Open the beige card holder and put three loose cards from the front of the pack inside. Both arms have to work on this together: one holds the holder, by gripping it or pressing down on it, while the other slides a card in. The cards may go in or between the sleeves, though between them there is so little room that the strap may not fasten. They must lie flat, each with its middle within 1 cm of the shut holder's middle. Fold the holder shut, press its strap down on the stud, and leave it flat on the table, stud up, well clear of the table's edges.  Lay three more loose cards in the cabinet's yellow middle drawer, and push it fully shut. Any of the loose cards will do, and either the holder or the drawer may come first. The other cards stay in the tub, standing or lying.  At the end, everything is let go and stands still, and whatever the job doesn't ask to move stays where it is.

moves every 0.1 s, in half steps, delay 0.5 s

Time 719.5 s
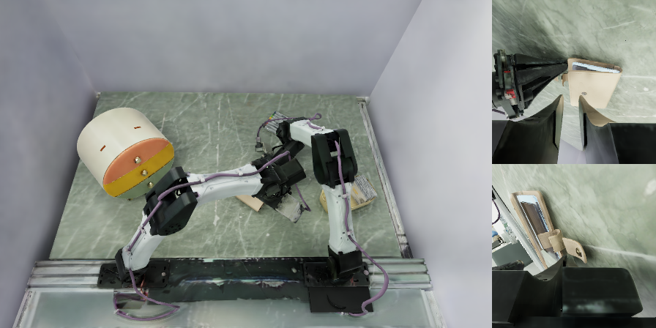C559 R525732367439567458555574538000 L523718357519595527444533424020

R477450527484516520500 L521492520529498475500
R481452518485514517500 L514492517524498480500
R487452507485512514500 L514496517523500483500
R490452502486512511500 L512496516521500483500
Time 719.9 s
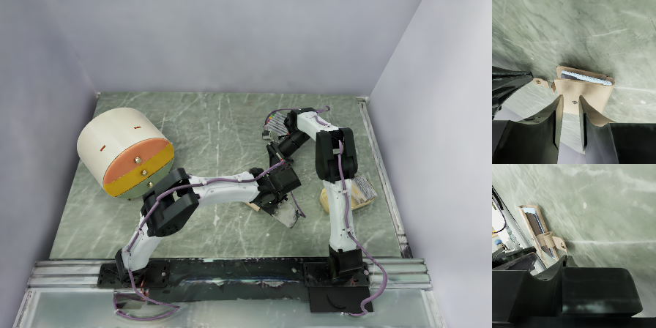C559 R528730377434565462555576535000 L521725356520593530444536426020

R494454501488510511500 L507502513519500486500
R494456501490510508500 L506502511514500489500
R494458501491510508500 L506508509510500492500
R497462503493510508500 L504516509509500494500
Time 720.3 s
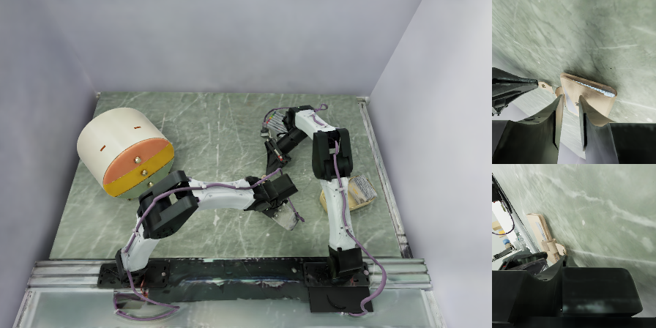C559 R525730380431561462552579532000 L523727357527588539448547429020

R498472500495508505500 L500522508507500496500
R498476500497504503500 L497522505508500498500
R498482500 L495522503
R498486502 L492522502
